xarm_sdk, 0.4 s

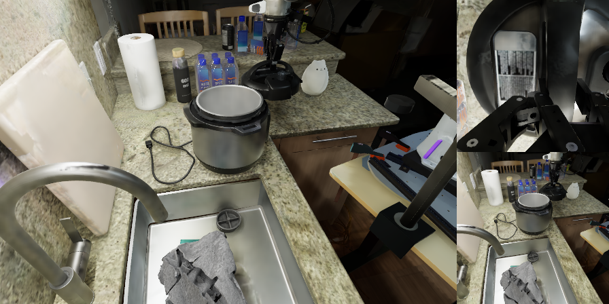R 317 -507 214, -1 3 -100, 21 98 3, 30. Camera 852 241 555, -33 -69 -64, -90 43 -1
arm.set_servo_cartesian([317.2, -507.5, 213.8, 178.5, -0.9, 167.9])
arm.set_gripper_position(305)

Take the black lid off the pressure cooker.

arm.set_servo_cartesian([317.2, -510.0, 137.6, 179.9, -0.1, 160.3])
arm.set_gripper_position(0)
